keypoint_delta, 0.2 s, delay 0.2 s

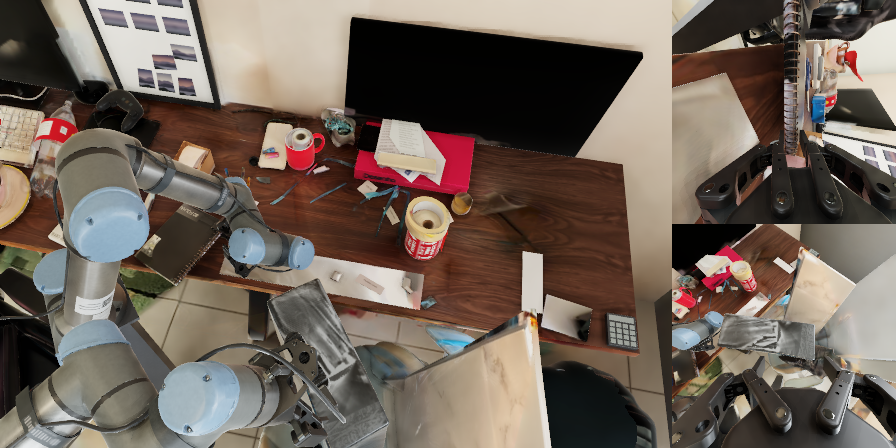R -41 885 210, 36 91 22, 54 -1 -84, 87. L -304 1279 735, -75 47 47, -40 -88 25, 25. Camera 1326, 0 86 51, 100 0 0

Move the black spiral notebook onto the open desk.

R500500500498500504502500496 L482492510512541493540548475
